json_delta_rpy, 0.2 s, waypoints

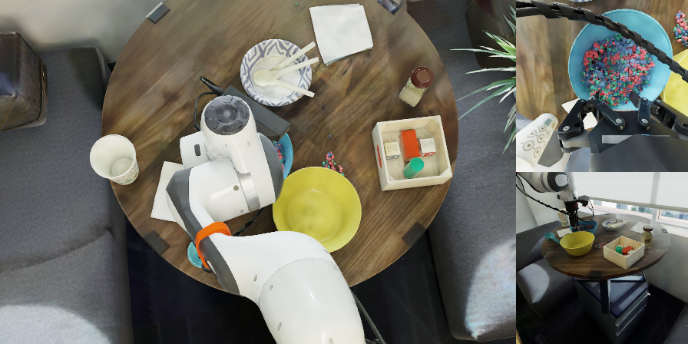R 614 100 47, -1 0 -100, -66 -75 1, 71. Camera 299 90 1255, 25 -3 -97, -11 -99 0

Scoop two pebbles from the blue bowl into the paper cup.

{"arm": {"position": {"x": -1.8, "y": -0.5, "z": 3.5}, "rotation": {"roll": 0.1, "pitch": -0.5, "yaw": 0.0}, "grip": 0.65}}
